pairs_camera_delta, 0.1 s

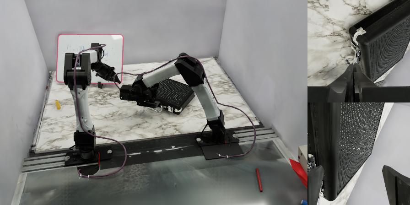R 21 -44 1368, 26 -13 96, 13 -98 -17, 78. L -197 -117 1419, 41 36 84, 54 -84 9, 0. Camera 928, 0 -78 -63

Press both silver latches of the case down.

R: position x=+18 y=+5 z=-21 rotation rx=-8.6 ry=-0.5 rz=+2.9 grip=-12 | L: position x=+12 y=+6 z=+0 rotation rx=+0.1 ry=+0.1 rz=+0.0 grip=+1
